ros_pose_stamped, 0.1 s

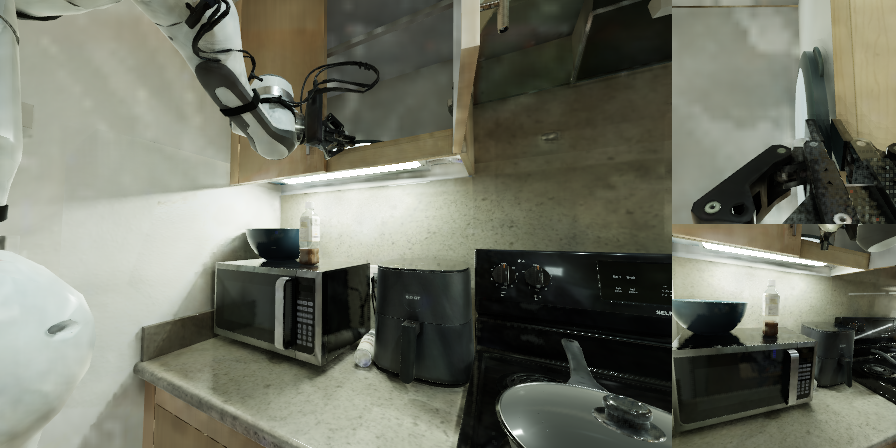R 711 16 666, 83 -55 0, 0 0 -100, 14. Camera -28 -300 374, 90 44 5, 44 -90 1
pose: {position: {x: 0.7109, y: 0.0164, z: 0.6658}, orientation: {x: -0.333, y: 0.623, z: -0.622, w: 0.337}}
gripper: {position: 0.0141}

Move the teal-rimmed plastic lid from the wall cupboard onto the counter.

pose: {position: {x: 0.6965, y: -0.0134, z: 0.6650}, orientation: {x: -0.364, y: 0.605, z: -0.608, w: 0.364}}
gripper: {position: 0.0000}
